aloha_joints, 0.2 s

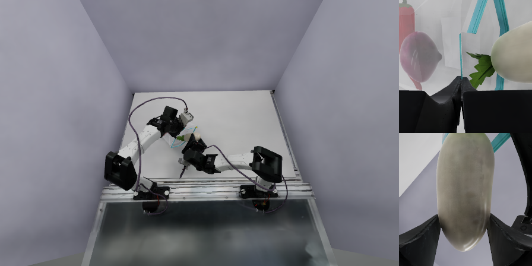R joints 73 99 56 6 49 -101, 266 46 170, 87 28 -40, 9 71 70, 54. L joints -26 85 68 -40 6 24, 318 149 146, 43 -34 -84, -75 -65 -12, 1. Camera -152 13 951, 50 1 -87, -1 -100 -2
[-0.449, 1.477, 1.182, -0.704, 0.111, 0.412, 0.02, 1.273, 1.724, 0.981, 0.097, 0.862, -1.759, 0.61]

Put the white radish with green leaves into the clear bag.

[-0.452, 1.482, 1.185, -0.709, 0.139, 0.412, 0.00, 1.223, 1.800, 0.990, 0.195, 0.748, -1.677, 0.43]
